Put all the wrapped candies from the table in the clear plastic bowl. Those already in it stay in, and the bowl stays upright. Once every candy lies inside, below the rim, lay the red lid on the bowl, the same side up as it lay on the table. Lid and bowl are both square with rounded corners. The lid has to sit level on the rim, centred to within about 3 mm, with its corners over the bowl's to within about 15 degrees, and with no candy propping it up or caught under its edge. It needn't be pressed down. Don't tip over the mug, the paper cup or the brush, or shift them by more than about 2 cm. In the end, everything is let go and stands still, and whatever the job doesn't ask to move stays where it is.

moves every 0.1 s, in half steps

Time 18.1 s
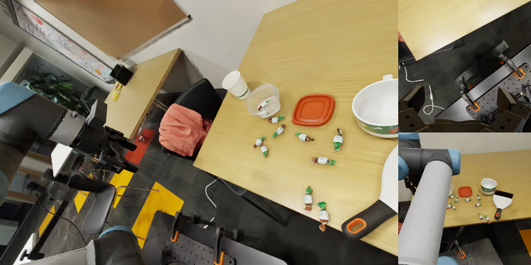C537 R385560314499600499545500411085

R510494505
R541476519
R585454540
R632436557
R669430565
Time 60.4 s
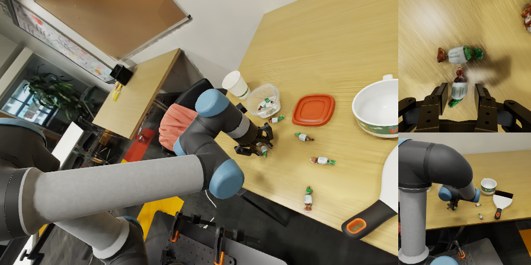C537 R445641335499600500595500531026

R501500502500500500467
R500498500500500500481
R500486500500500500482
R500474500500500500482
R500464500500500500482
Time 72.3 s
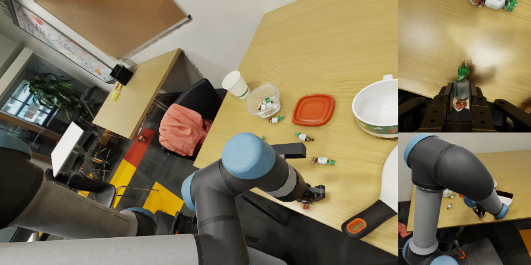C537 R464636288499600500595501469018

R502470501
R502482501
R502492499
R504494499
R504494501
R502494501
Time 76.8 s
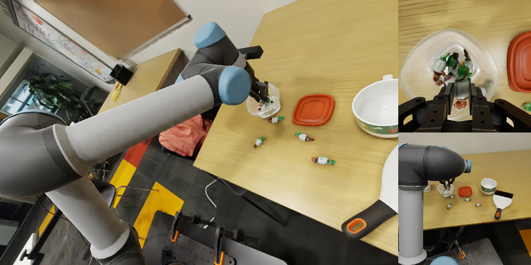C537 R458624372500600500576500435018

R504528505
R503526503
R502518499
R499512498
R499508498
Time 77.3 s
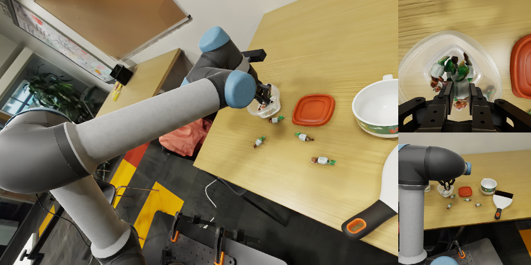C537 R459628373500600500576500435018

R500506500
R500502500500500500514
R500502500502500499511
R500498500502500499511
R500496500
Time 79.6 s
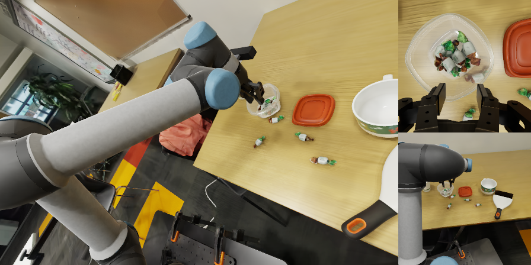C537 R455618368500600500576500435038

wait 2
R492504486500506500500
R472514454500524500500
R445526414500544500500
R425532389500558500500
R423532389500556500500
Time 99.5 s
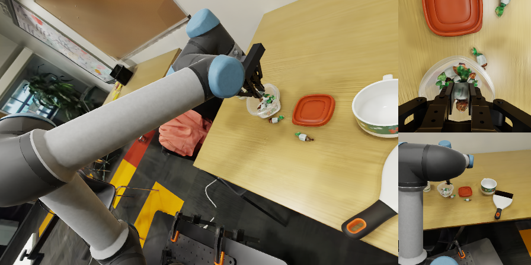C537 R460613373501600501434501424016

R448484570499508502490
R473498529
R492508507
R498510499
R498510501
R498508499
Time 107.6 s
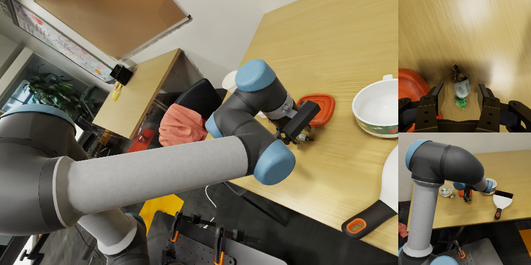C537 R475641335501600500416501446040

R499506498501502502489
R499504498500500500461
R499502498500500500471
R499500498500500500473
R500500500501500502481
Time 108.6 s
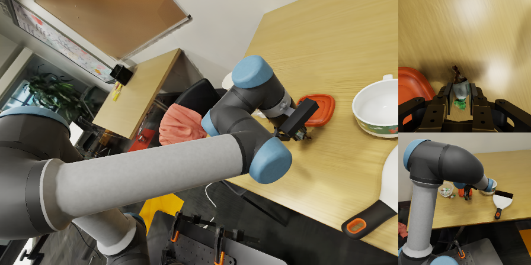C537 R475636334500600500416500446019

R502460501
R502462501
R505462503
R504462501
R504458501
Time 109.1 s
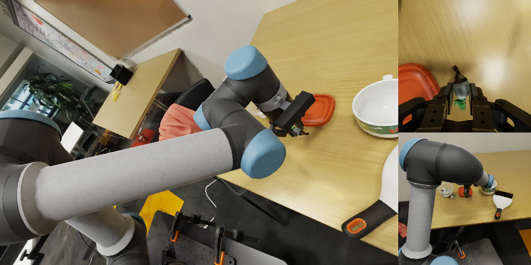C537 R475630334500600500416500446019

R502458501
R504458501
R504458501
R504460501
R503472503
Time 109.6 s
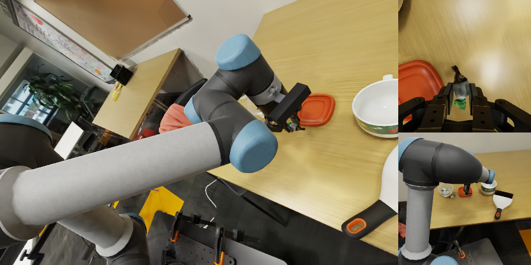C537 R475622334500600500416500446019

R502484501
R502492501
R502492501
R502492501
R502492501
R502496501
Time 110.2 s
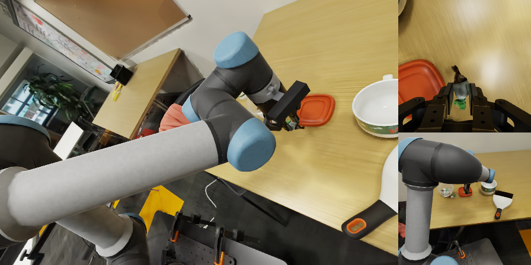C537 R475621335500600500416500446019

hold
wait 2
R498498513500502500490
R492496544500508500490
R479496590500514500490
R465500629500520500490
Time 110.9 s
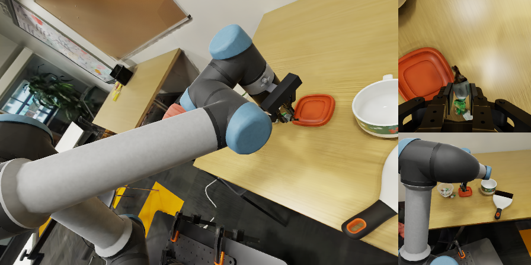C537 R473620345501600500413501451019

R447502653499524502490
R436504659499526502490
R431504648499524502490
R436506621500520500490
R455506580498512501490
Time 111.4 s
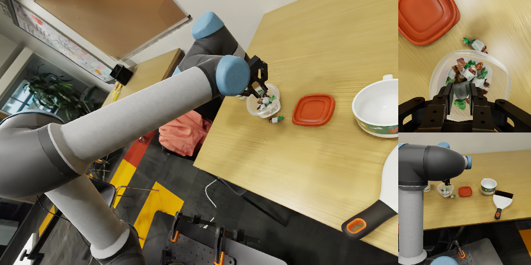C537 R461619376501600501406501467019

R475508537498506501490
R492510509
R497510497
R498508499
R498508499
R498508499
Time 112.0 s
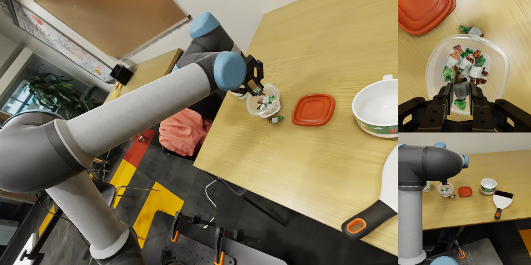C537 R459619379501600500405501469019

R499506498
R499506498
R499504498
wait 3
R500504500
R500506500
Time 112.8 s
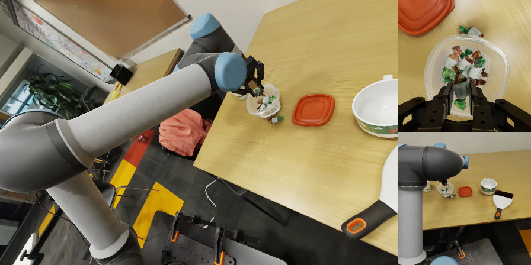C537 R459620379500600500405500469019

R498512501
R498516499
R498522499
R500526500
R500528500
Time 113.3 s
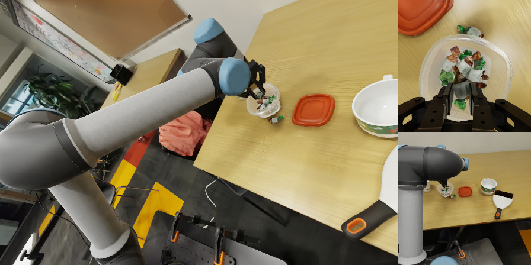C537 R458624379500600500405500469019

R500528500
R500520500
R500514500
R500506500
hold
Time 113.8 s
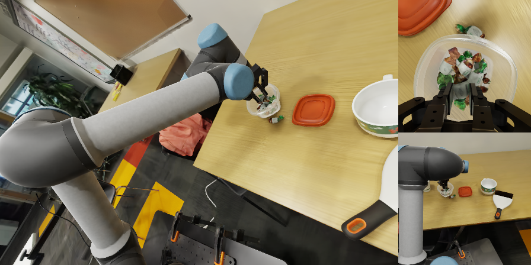C537 R458628379500600500405500469019

R500502500500500500514
R502502499500500500511
R502498499500500500511
R500496500
R501484502
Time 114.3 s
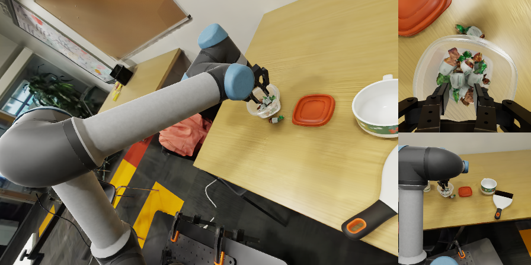C537 R458628379500600499405500469030

R501470504
R500466506
R498464509
R499464511
R499462511
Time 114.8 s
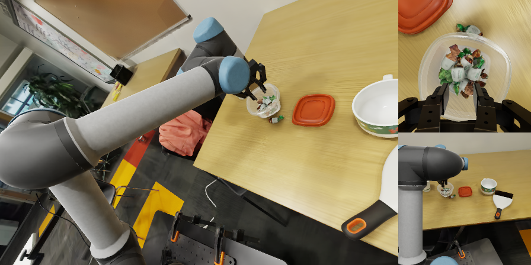C537 R458623380500600499405499468030

R498462513
R496460516
R497460518
R495462518
R496462520
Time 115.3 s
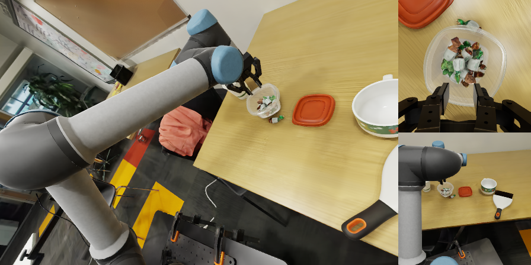C537 R457617383500600499405499468030

R494460523
R498470515
R498480509
R501488502
R501488502
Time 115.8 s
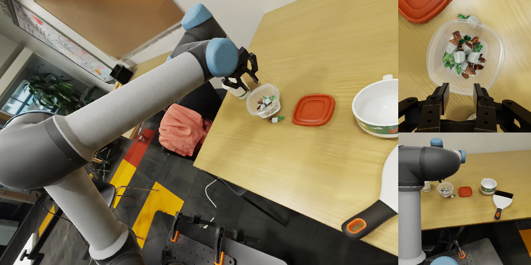C537 R456614385500600499405500468030

R501492502
R500496500
hold
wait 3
R501502498501498502500
R505506488502494506500
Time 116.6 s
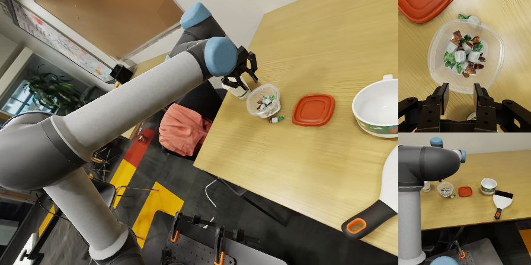C537 R456613385500600500405500468030

R511510474503490512500
R517516459503484516500
R520520448506480521500
R521522437509476524500
R523524429514474527500
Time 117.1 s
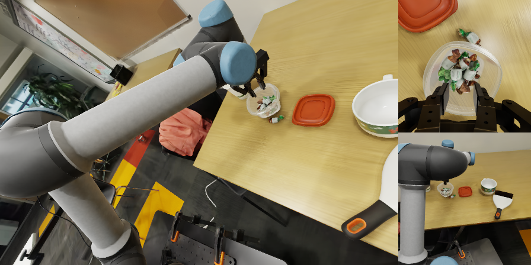C537 R460616375485599504412488455030

R524522426517472528500
R523520424523472529500
R523514424527472529500
R522512425531474526500
R521506429534476523500
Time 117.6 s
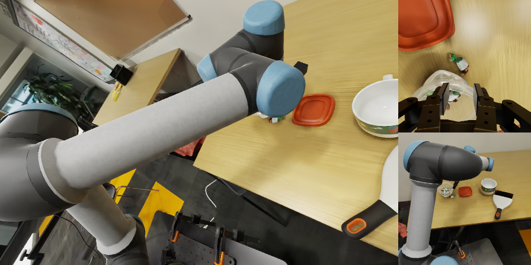C537 R466619358463591517427483434030

R520506434535480519500
R520502440536484516500
R520498446535486513500
R517496453532490509500
R515496460526492505500
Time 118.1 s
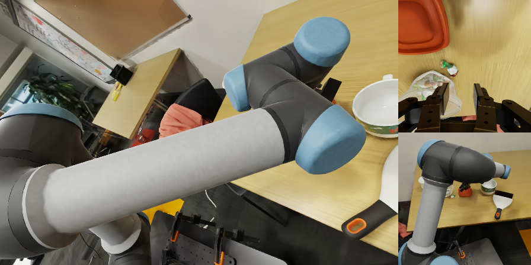C537 R470619345451580535437495423030

R510496470520496503500
R505498482513496502500
R502500493507498502500
hold
hold
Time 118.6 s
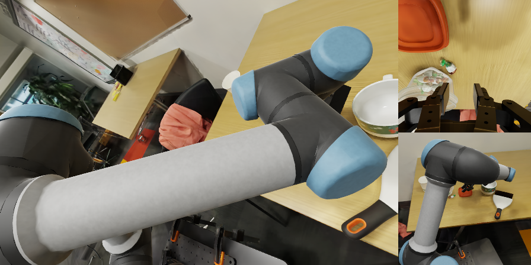C537 R471618342449577540439500421030

hold
hold
R498512507500500500510
R496520514500500500510
R494528521500500500509
R492528521
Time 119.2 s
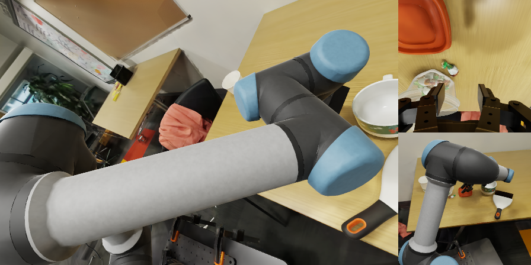C537 R471621345450577540439501421040

R490530522
R490530522
R490530522
R490530522
R489530520
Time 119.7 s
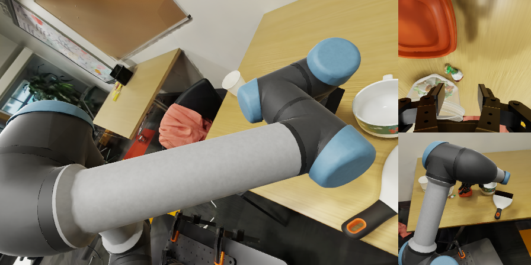C537 R470627349450577540439501421040

R490530522
R490530522
R490530522
R492530521
R492528521
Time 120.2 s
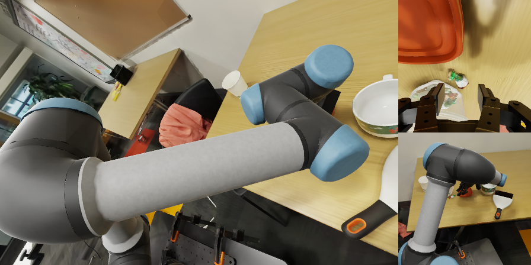C537 R468633354449577540439501421040

R487528520
R485528519
R482528518
R482528518
R480528518
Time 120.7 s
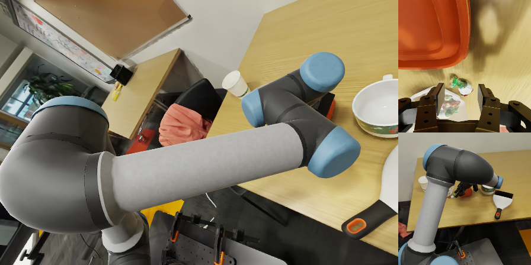C537 R465638358450577540439501421040

R485522513
R490512507
R496506501
R496504501
R498504501
hold
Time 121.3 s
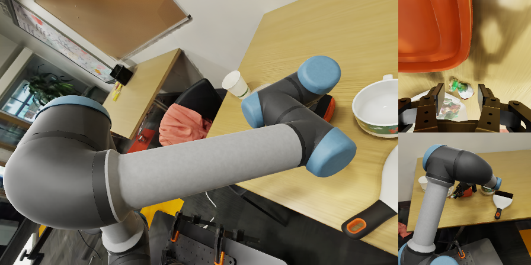C537 R464640359449577540439500421040

hold
R502500499500500500460
R501500498500500500460
R501500498500500500462
R502500499500500500476
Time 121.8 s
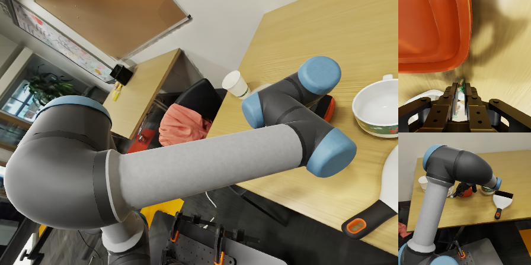C537 R464640359449576540439500421007

R504490493500500500491
R508480485
R510472478
R511472480
R511470480
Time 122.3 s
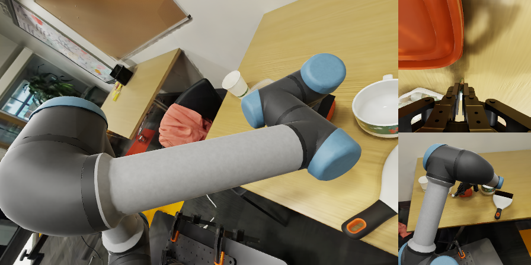C537 R465637356449576540439500421004

R511468480
R511470482
R511472482
R513470481
R513466480
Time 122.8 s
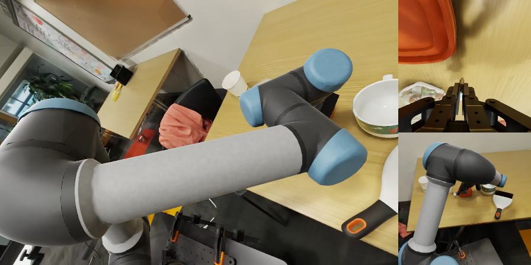C537 R467632352449576540439500421004

R513466480
R513466480
R515466479
R513470481
R511470482
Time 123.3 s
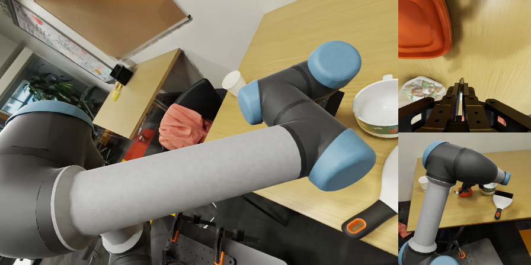C537 R469626347449576540439500421004

R511468482
R513464480
R515466479
R513466480
R513466480
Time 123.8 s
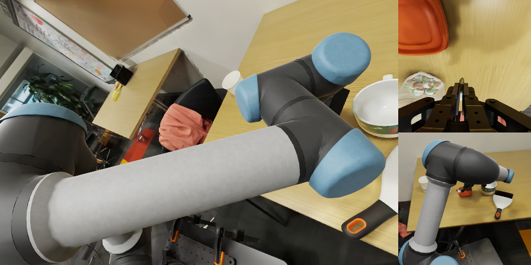C537 R471620343449576540439500421004

R511468482
R509478487
R507488494
R503492497
R504492499
R504492499
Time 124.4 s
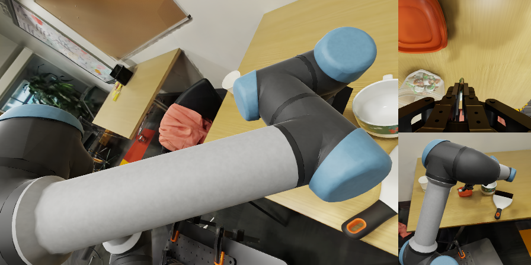C537 R472618342449576540439500421004

R504494499
R501496498
hold
hold
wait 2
R495500510498500499496
